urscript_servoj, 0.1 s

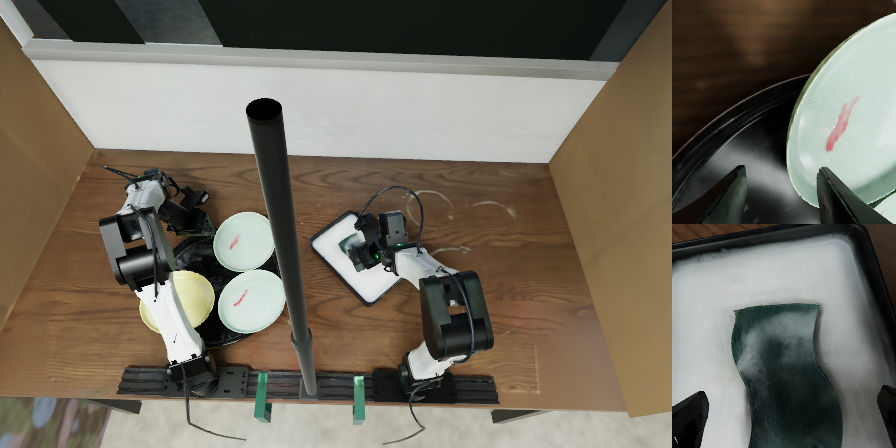R joints 12 88 43 -9 -13 -16, 352 -136 71, 51 33 -80, 55 -84 0, 96. L joints 21 121 91 -62 26 29, 395 319 66, 13 -41 -90, -17 -91 39, 40. Camera -168 -39 987, 55 -1 -84, 2 -100 3
servoj([0.2057, 1.5435, 0.7544, -0.1529, -0.2264, -0.2832]) # right
rq_move(0) # right
servoj([0.3602, 2.1070, 1.5910, -1.0747, 0.4554, 0.5104]) # left
rq_move(147) # left

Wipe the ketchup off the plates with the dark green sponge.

servoj([0.1978, 1.5859, 0.6911, -0.0550, -0.2360, -0.2980]) # right
servoj([0.3448, 2.1203, 1.5168, -0.9833, 0.4659, 0.4926]) # left
rq_move(149) # left
